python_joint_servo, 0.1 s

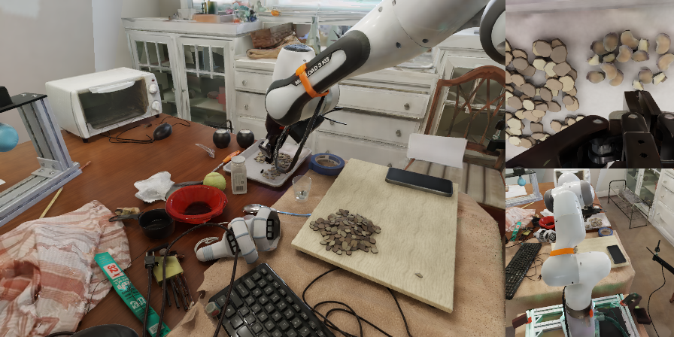R joints 1 50 -17 -83 17 146 -16, 765 -180 59, 24 -10 -97, 10 99 -8, 7. Camera 382 535 501, 46 -73 -51, -85 -53 0
arm.servo_j([0.020, 0.880, -0.304, -1.445, 0.297, 2.550, -0.285])
arm.gripper.move(0.007)

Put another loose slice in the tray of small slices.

arm.servo_j([-0.017, 0.944, -0.272, -1.353, 0.321, 2.518, -0.298])
arm.gripper.move(0.000)
